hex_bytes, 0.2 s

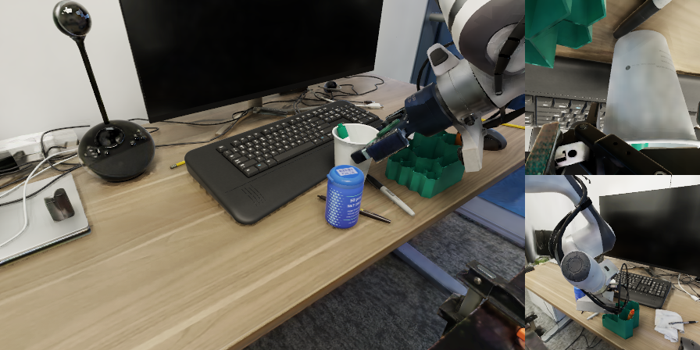R 176 290 534, -62 68 38, -52 0 -85, 89. Camera 368, -2 54 84, 100 4 0

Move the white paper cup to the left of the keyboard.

7FB7FE7FB800800800000
